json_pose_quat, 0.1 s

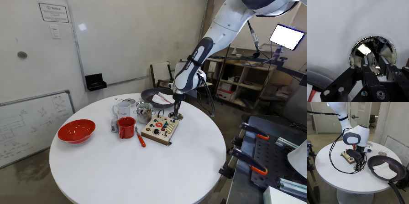R 568 -168 18, -1 1 -100, -38 93 1, 27. Camera 235 524 498, 54 -70 -47, -78 -62 5
{"arm": {"position": [0.568, -0.168, 0.018], "rotation": [0.003, 0.193, -0.981, -0.006], "gripper": 0.027}}

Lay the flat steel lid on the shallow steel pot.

{"arm": {"position": [0.567, -0.168, 0.020], "rotation": [0.002, 0.183, -0.983, -0.001], "gripper": 0.000}}
